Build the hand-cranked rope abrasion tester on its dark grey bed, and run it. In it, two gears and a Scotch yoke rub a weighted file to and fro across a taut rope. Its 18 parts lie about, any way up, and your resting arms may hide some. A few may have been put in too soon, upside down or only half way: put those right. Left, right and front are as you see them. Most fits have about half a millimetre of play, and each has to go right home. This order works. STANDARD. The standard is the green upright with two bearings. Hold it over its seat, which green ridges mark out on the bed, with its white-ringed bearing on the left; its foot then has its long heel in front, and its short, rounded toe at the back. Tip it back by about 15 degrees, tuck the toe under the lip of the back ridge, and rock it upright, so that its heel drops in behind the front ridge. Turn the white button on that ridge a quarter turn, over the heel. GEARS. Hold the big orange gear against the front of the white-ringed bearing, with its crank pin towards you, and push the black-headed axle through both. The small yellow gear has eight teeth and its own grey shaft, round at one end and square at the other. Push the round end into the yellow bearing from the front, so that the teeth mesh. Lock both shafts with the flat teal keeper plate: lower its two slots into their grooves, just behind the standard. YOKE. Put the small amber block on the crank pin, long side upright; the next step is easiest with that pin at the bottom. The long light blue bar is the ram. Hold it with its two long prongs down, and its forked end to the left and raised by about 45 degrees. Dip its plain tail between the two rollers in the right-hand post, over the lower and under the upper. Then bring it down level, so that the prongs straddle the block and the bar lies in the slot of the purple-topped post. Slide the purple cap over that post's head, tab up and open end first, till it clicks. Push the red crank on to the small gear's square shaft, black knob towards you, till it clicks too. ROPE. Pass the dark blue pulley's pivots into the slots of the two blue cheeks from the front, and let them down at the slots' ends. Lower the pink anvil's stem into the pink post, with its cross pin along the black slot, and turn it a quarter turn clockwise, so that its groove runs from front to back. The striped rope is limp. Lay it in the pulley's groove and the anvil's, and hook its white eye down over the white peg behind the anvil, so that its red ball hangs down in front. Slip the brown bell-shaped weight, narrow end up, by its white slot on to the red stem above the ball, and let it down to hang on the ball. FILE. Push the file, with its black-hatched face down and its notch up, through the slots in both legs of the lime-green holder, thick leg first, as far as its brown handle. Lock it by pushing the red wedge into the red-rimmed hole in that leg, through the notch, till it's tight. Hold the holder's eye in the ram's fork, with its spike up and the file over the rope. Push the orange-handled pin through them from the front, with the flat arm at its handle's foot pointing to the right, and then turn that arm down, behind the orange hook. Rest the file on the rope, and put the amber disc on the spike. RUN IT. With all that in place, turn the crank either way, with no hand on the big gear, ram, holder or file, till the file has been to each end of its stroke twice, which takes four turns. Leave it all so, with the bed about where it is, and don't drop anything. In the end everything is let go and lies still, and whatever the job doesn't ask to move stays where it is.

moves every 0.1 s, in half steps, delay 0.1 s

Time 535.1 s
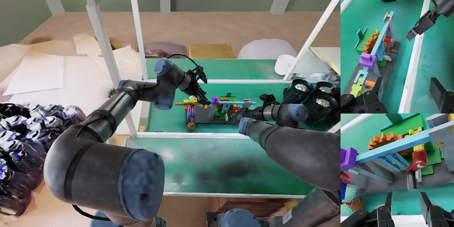C550 R598688407462571559587550497038 L545654403569571515522498402064

hold
hold
hold
hold
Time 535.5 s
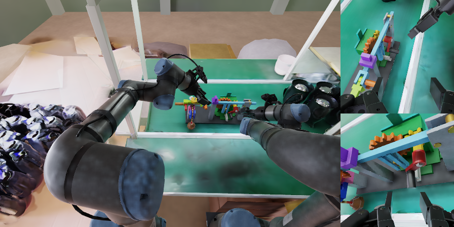C550 R598688406462571559587549497038 L545654403569571515522498402064

hold
hold
hold
hold
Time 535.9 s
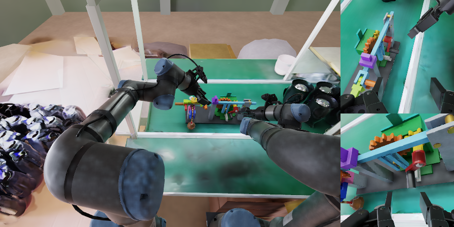C550 R598688407462571559587549497038 L545654403569571515522498402064

hold
hold
hold
hold
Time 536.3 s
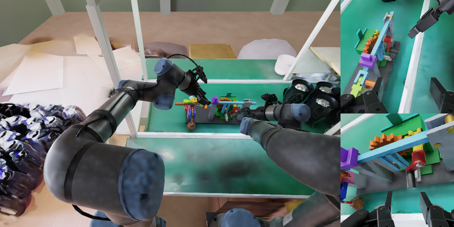C550 R598688407462571559587549497038 L545654403569571515522498402064

done
